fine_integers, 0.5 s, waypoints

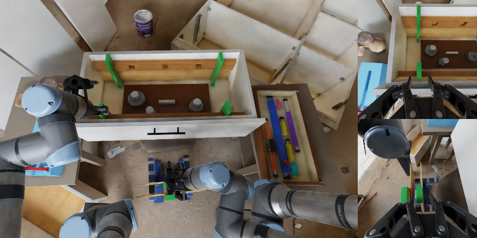R 181 15 653, -5 42 -91, 99 13 0, 50. L 425 324 805, 31 2 -95, 7 -100 0, 52. Camera 148 6 1476, 37 -1 -93, 4 -100 2
18079,1456,65309,-18373,-20969,-4067,4992,42532,32428,80484,-30919,-1118,-4936,5215

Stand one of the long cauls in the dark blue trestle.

18191,816,66590,-18397,-20950,-4070,5189,42533,32423,80490,-30927,-1121,-4940,5227
